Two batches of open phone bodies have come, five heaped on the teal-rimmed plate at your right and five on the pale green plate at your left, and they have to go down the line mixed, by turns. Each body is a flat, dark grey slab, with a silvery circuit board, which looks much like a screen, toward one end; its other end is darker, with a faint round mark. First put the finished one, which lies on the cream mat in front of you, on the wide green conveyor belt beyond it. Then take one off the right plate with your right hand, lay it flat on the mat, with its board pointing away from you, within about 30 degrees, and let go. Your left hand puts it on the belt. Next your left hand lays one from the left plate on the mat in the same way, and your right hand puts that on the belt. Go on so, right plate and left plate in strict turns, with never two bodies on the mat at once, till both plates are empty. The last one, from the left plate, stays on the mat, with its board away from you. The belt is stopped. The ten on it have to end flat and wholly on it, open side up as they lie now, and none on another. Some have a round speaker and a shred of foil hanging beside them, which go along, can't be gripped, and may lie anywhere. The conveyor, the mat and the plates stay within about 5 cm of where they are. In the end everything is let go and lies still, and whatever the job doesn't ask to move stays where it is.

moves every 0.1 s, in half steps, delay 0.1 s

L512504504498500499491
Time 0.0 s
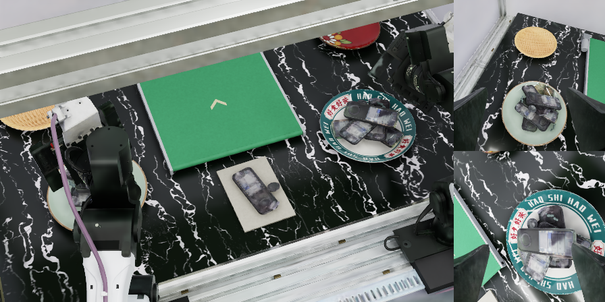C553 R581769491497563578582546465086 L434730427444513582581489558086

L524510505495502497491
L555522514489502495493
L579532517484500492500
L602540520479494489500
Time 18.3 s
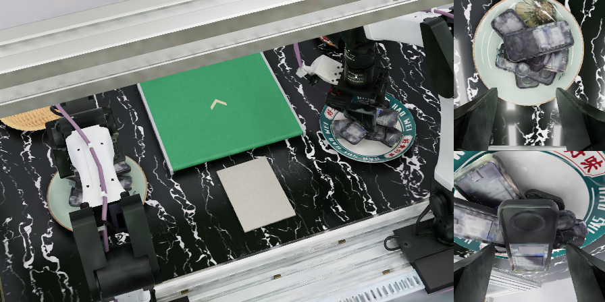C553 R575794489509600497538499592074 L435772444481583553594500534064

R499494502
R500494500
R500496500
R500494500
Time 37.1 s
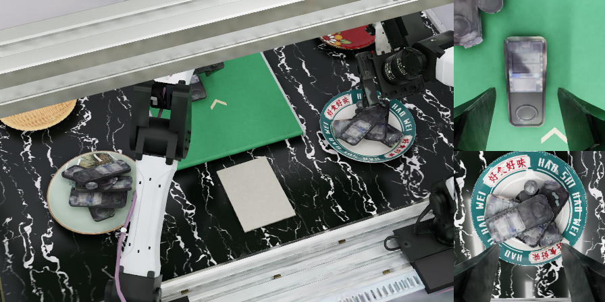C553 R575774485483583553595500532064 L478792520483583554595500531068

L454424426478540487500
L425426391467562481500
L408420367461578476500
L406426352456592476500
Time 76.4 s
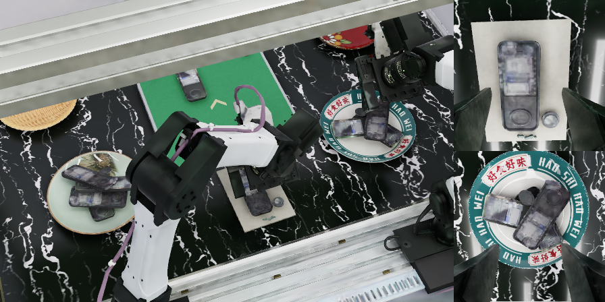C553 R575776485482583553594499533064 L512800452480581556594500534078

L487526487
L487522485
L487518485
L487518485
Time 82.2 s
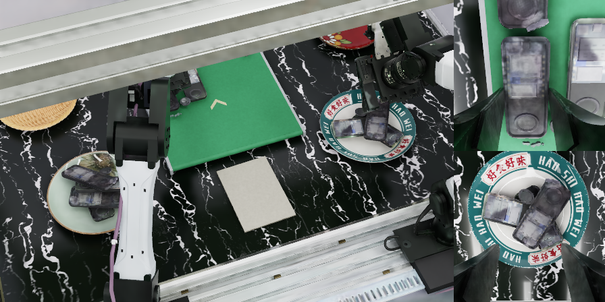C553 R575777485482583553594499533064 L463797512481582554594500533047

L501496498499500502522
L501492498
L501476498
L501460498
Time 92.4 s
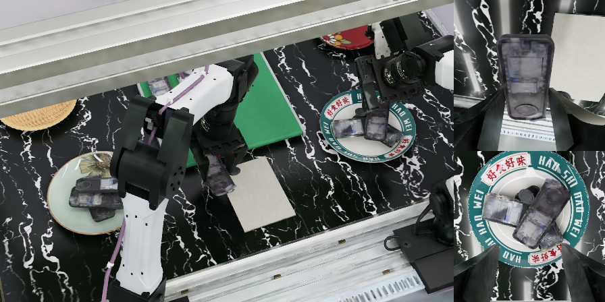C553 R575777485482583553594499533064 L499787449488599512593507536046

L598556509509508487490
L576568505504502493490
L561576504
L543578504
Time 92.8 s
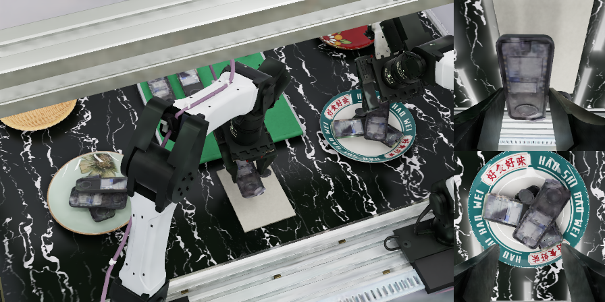C553 R575777485482583553594499533064 L509791449493598516595502531046

L527576504499496497490
L517572502
L510572498
L510566498496496500490
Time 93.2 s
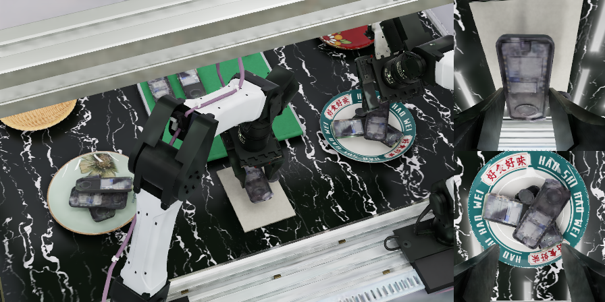C553 R575777485482583553594499533064 L511795450494598518595500532046

L508562497496496500490
L508556497496496500490
L505552494496496500490
L505548494493496501490
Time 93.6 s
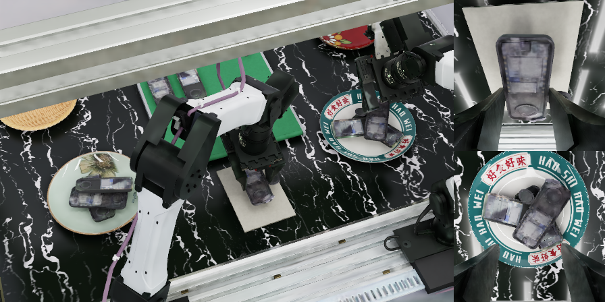C553 R575777485482583553594499533064 L512797450494598518595500532046

L504546491493496501490
L504546491493496501490
L504544491493496501490
L504540491495496502490
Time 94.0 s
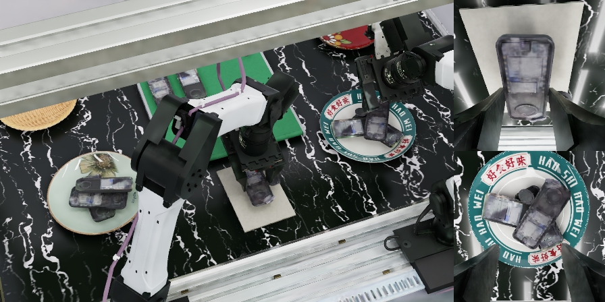C553 R575777485482583553594499533064 L512801450494598516594501533046

L504526493
L504508497
L505496503
L504496502
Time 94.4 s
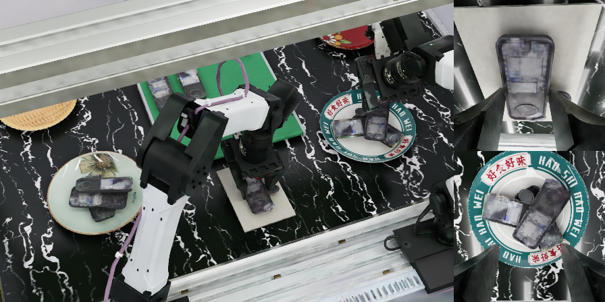C553 R575777485482583553594499533064 L512803449492599515594502534046

L504496502
L504496502
hold
L496496498
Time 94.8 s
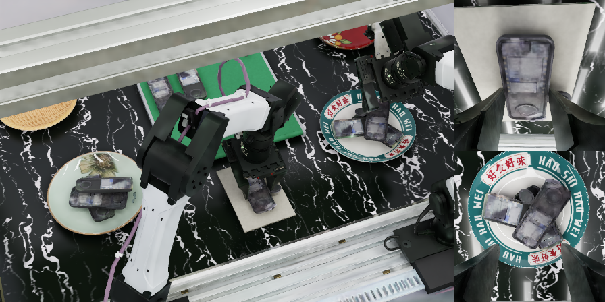C553 R575777485482583553594499533064 L513803449494599516594501534046

L494498499
L494498499
L494496499
L496496500
R500500500500500500514 L496496500499500502519
R500500500500500500514 L496496498499502502519
R500500500500500500511 L496492498500502500518
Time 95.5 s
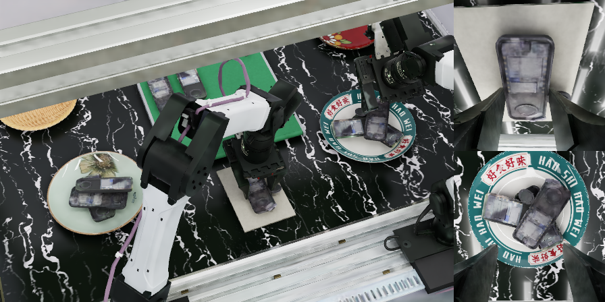C553 R575777485482583553594499533077 L513803449494599516594501534063

L496490498
L497472501
L500456500
R487502494 L489430499
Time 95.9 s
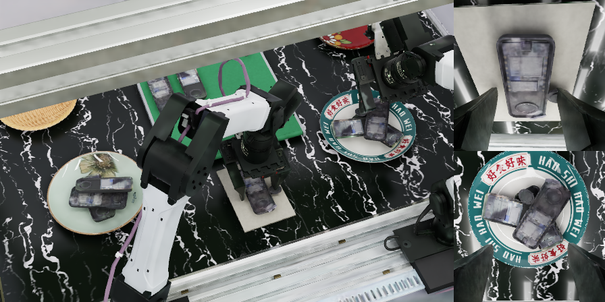C553 R575777485482583553594499533078 L512803448492599514594503534064

R475504487 L482406504507502499500
R445508470 L449392508514502498500
R420512455 L416392507520502501500
R393518437 L369406504524500505500
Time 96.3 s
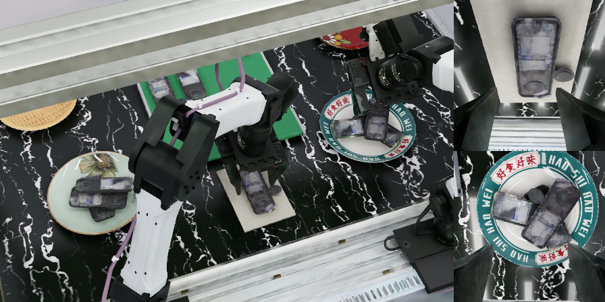C553 R568777481479583552593501536078 L508791448495598518594499533064

R380524431503510499500 L334426493525500513500
R374526430504516500500 L318446489525502517500
R371524436508520502500 L316454493527506518500
R370526442510524503500 L319464503531508518500
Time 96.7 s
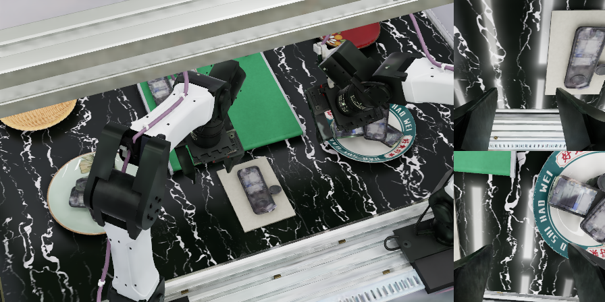C553 R547782467479585548591499541078 L482781444490596527593499537064

R369530444512524504500 L321470509534510517500
R373534445512522504500 L322476512534512517500
R377538445511520505500 L325478515534514517500
R400536459511518505500 L348484518532516516500
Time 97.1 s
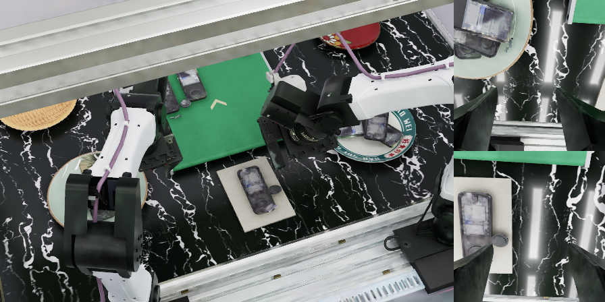C553 R523790454481585549593499538078 L450777441482590540591500541064

R418534468512516504500 L370488522531520513500
R454524484512514504500 L415492527526522511500
R476516495511512501500 L445492530522520509500
R496506503511508501500 L477490533517518506500
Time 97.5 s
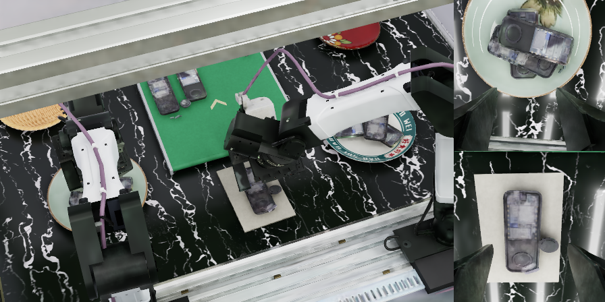C553 R514795450481584551594500534078 L435778440480587546592501539064

R503500508510506498500 L489488530515514505500
R504500506510504498500 L493488528513510504500
R506500505509502496500 L492488525512506504500
R506500505509502496500 L491490522510504503500
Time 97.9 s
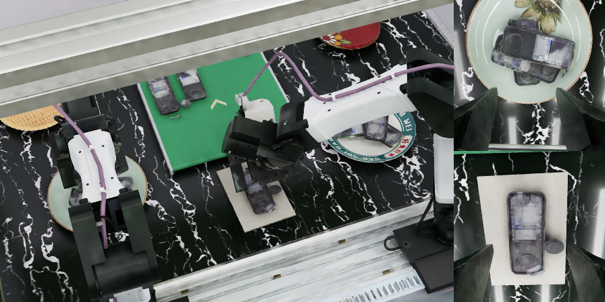C553 R513795450481584551595502532078 L435778441481585549594501534064

R508500506509502496500 L492490521511502501500
R507500504509502496500 L493490519510502503500
R507500504506502496500 L496492513506502501500
R506502501 L498496508
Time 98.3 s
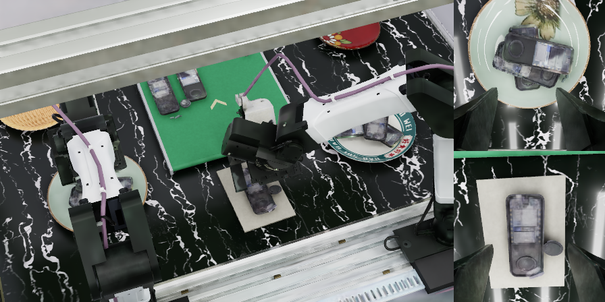C553 R513794451482582554595500532078 L434777443481583552594501533064

R506502501
R506502501
R504502500
hold
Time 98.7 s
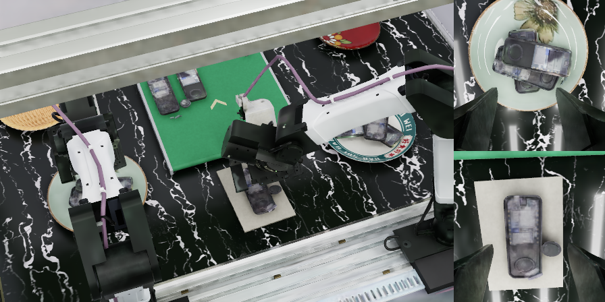C553 R514795451483582555595499531078 L434776444482583553595500533064

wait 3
R495506497
R491510496
R489522495
R487528494
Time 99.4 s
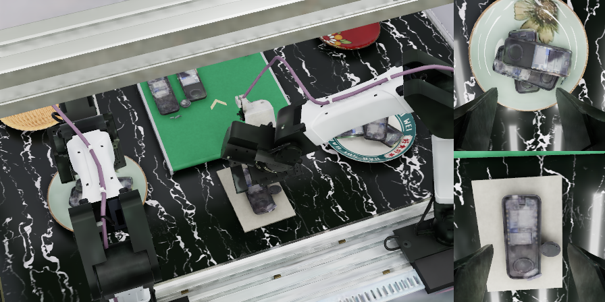C553 R514796451485582555595497531078 L434776444482583553595500533064

R487528494
R487526494
R491522496
R496522496
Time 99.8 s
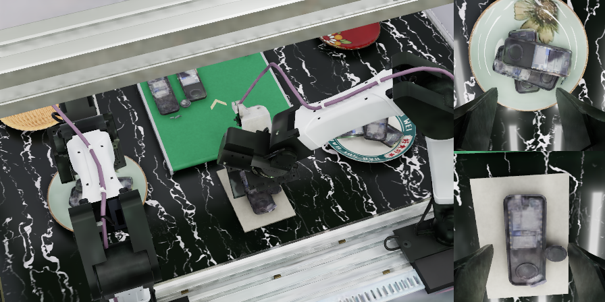C553 R512799451484582555595498531078 L434777444482583553595500533064

R502524496
R504524496
R507522495
R507518495
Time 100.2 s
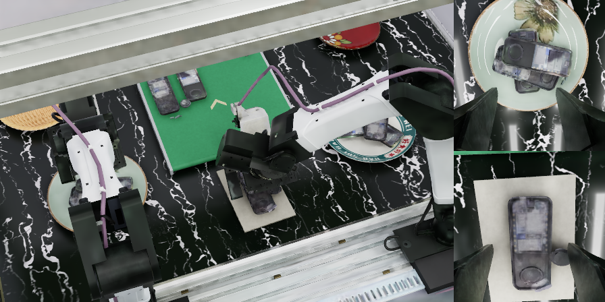C553 R511801451483582555595499531078 L434777444482583552595500533064

R509516496
R509514496
R508512497
R502506496
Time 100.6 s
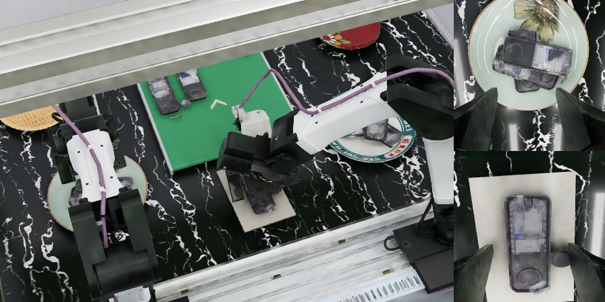C553 R513802450484582555595498531078 L434777444482583552595500533064

hold
hold
hold
R502500501499500497460
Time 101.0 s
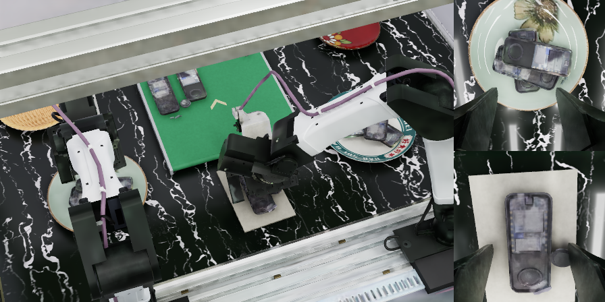C553 R512802450483582555595499531073 L434777444482583552595500533064

R502500501499500497460
R502500501499500497460
R502500501498500499460
R502498501498500499460
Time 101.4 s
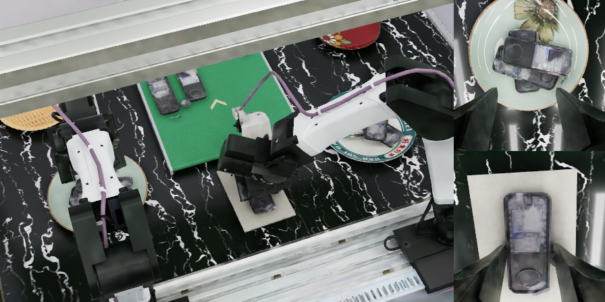C553 R512803450483582555595499531047 L434777444482583552595500533064

R502498501500500500460
R502490501
R502480501
R501456503
R499430506
R489408530
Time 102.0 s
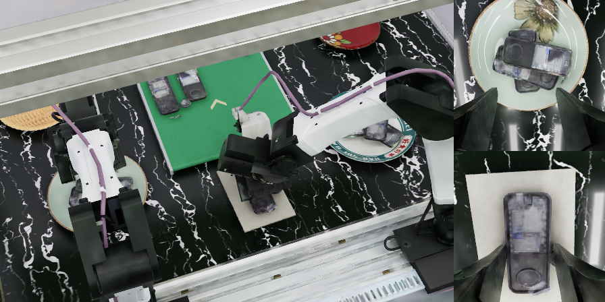C553 R514802450486582555595495531047 L434777444482583552595500533064

R479390556499498506490
R470392599501498507490
R470406632499496506490
R468424654501494503490
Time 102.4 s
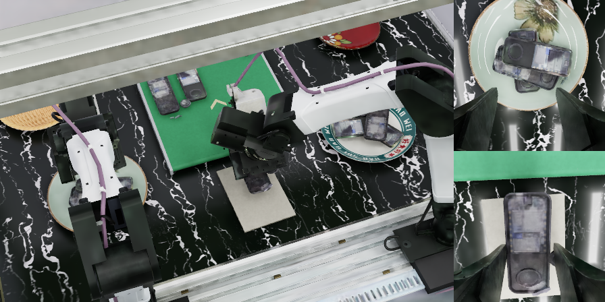C553 R509789462485582556596498528046 L434777444482583552595500533064

R465444659498490499490
R461472659497486496490
R461490657496484496490
R461500653497484496490
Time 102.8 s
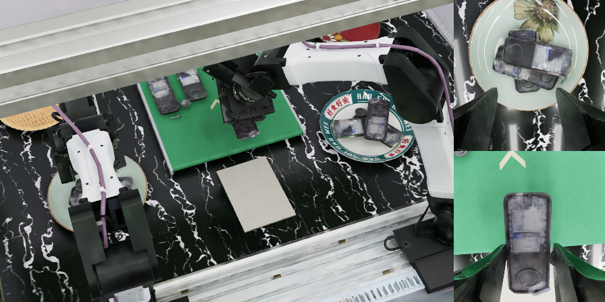C553 R504784488486582556597499526046 L434777444482583552595500533064

R460502652498484499490
R461504637499486502490
R465506623499486502490
R472504600499486502490
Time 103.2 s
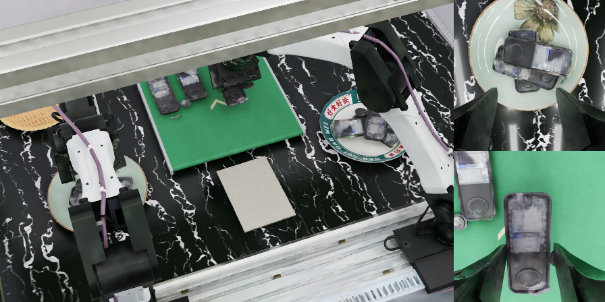C553 R499787512486582555596498528046 L434777444482583552595500533064

R475502586499488502490
R481506564499488502490
R486510551499490502490
R493518532499492502490
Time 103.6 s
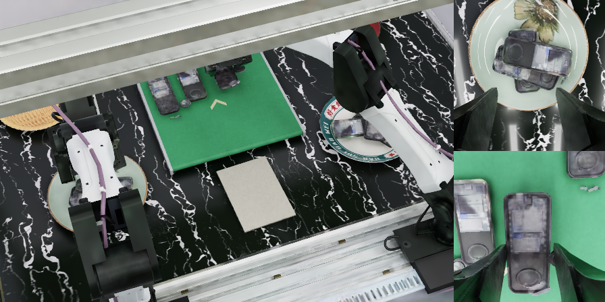C553 R496791523485583554595498530046 L434777444482583552595500533064

R495520524499494502490
R494516517501494503490
R491510518502494505490
R490504520503494508490
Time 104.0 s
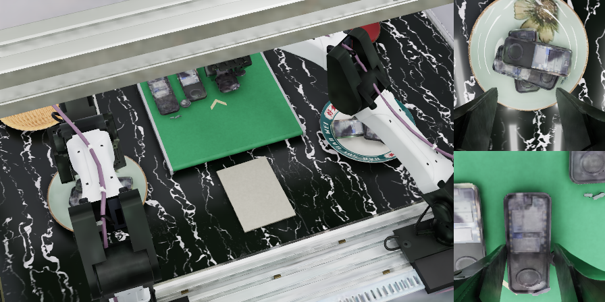C553 R496796524487584552595496531046 L434777444482583552595500533064

R490502520504496509490
R491502518504496509490
R494502517504496506490
R491492518505496507490
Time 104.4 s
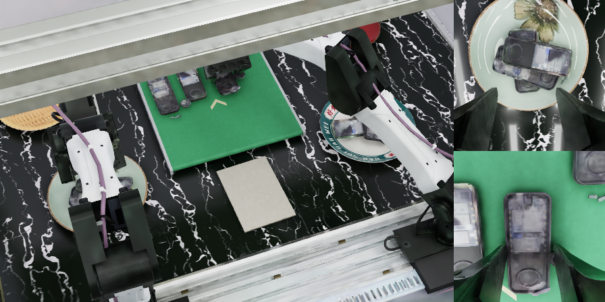C553 R496798524486584552595496531046 L434777444482583552595500533064

R492490516505496507490
R492490516504496506490
R495490515504496506490
R495488515504496506490
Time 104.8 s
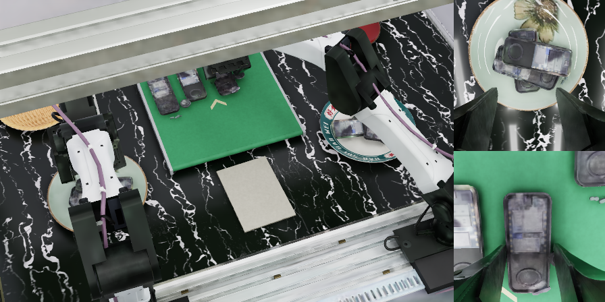C553 R495798524485584553595497532046 L434777444482583552595500533064

R496490513504498506490
R496490507
R496490500
R495488497
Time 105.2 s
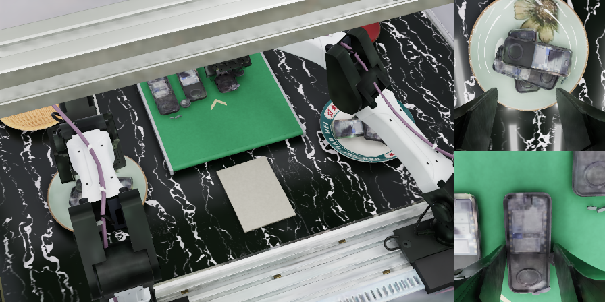C553 R495798526483583553594498533046 L434777444482583552595500533064

R497488496
R497488496
R497488496
R497488496
R497488496
R499488497
R500488500
R500488500500500500522
R500488500500500500522
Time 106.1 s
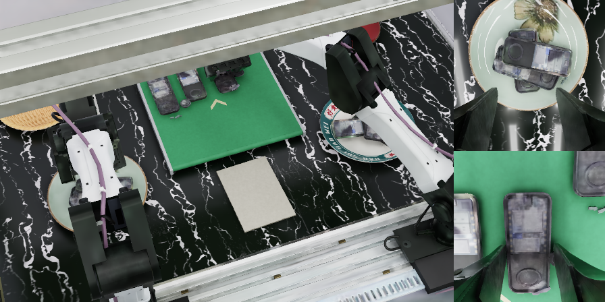C553 R495798526483583553594498533047 L434777444482583552595500533064

R500486500500500500522
R499482502
R498464504
R496450503
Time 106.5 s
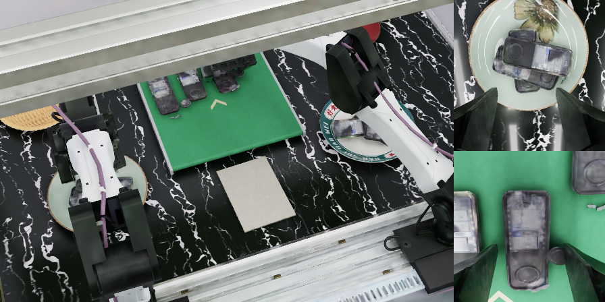C553 R495796526483583553594498533068 L434777444482583552595500533064

R511442496497502501500
R524444487495504497500
R565464468484512492500
R594470455479518492500
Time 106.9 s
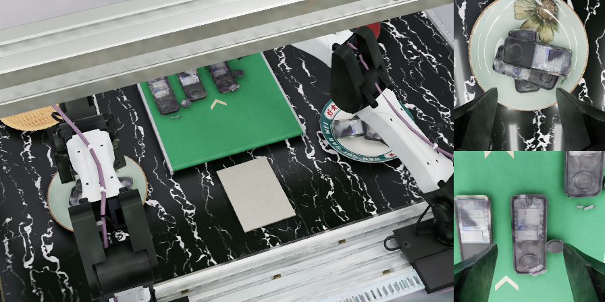C553 R496787525483583553595499533068 L434777444482583552595500533064

R634484442472528493500
R659496437468534493500
R668512437464538496500
R667526434462540496500
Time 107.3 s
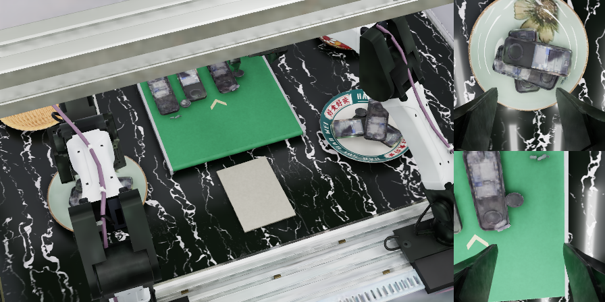C553 R522780515493590543598499518068 L434777444482583552595500533064

R665538426459538497500
R663542420456538498500
R663540416455536500500
R661536415457536501500
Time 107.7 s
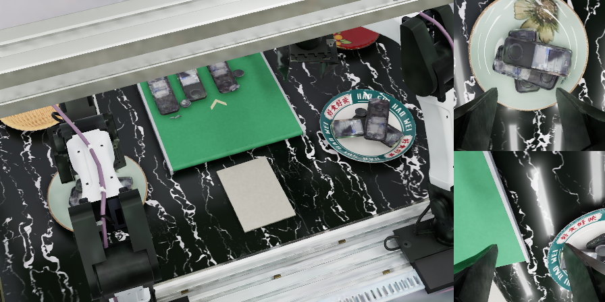C553 R545782506500596529600500502068 L434777444482583552595500533064

R659536414456536503500
R653538413456534503500
R628544423461526503500
R605550429462520504500
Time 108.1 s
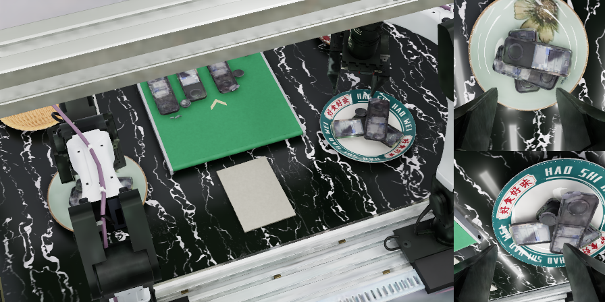C553 R570783496501599515598502481068 L434777444482583552595500533064

R563550446470508503500
R534546459475502501500
R513536470482498500500
R505530476485496499500
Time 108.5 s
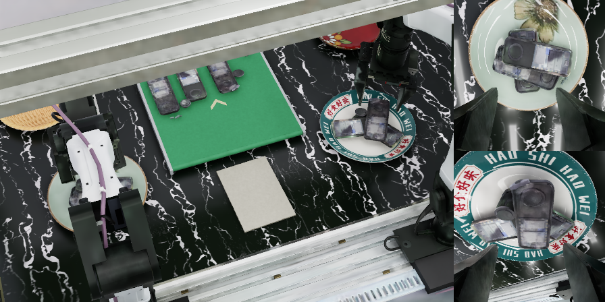C553 R578787491500600507597501476068 L434777444482583552595500533064

R504526479487496500500
R504524484487498500500
R504524484487498498500
R504524484487498498500
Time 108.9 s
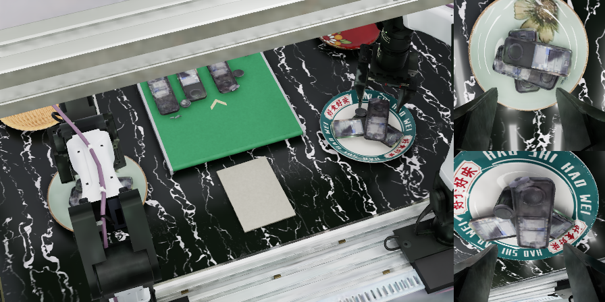C553 R577787491500600507597502477068 L434777444482583552595500533064

R505524485487498498500
R504522487489500499500
R504518488492500498500
R504512493494502499500
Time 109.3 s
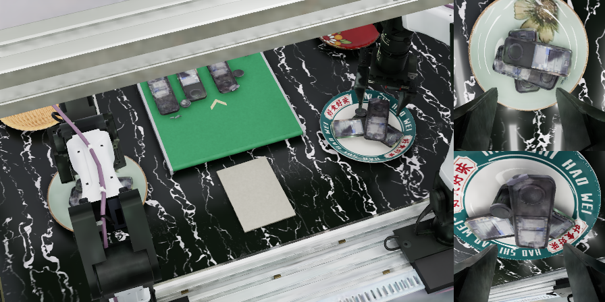C553 R578789489500600503598501478068 L434777444482583552595500533064

R501506498
hold
hold
R501496503
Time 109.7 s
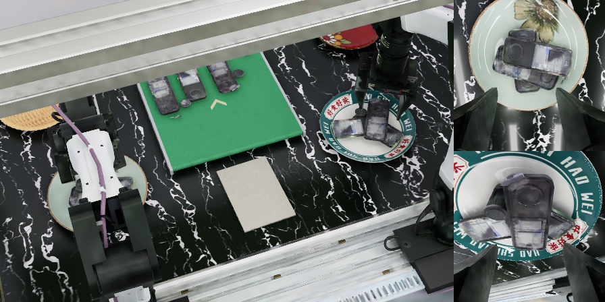C553 R578790489500600501597500478068 L434777444482583552595500533064

R501496503
R501496503
R498498504
R498496504
R498498504
R499498502
R498502504500500496506
R499508502497500492506
R499520502496500489505
R502530505497502487500
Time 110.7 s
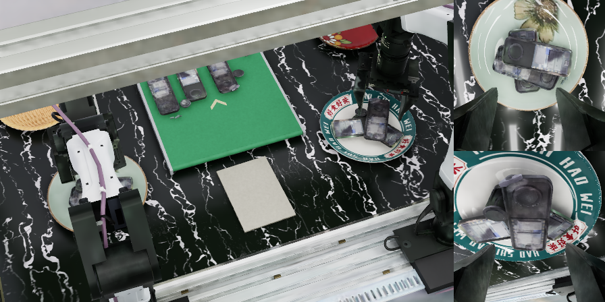C553 R579792488502600499597498477074 L434777444482583552595500533064

R501528507501502489500
R499526506502500492500
R498522504504500493500
R500524500501500494500
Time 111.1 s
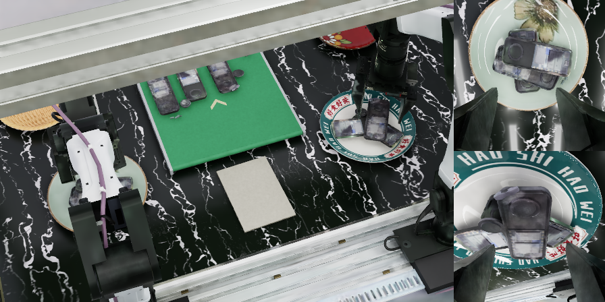C553 R579795490503600500597497476074 L434777444482583552595500533064

R501526494499500493500
R502526492498500495500
R502520492498500495500
R501516494
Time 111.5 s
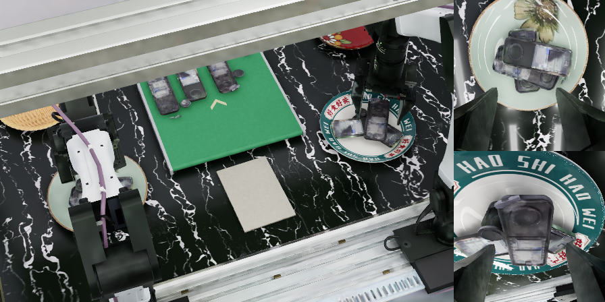C553 R579796490504600500597497476074 L434777444482583552595500533064

R501512494
R502512492498500495500
R500512491498500495500
R500512491498500495500
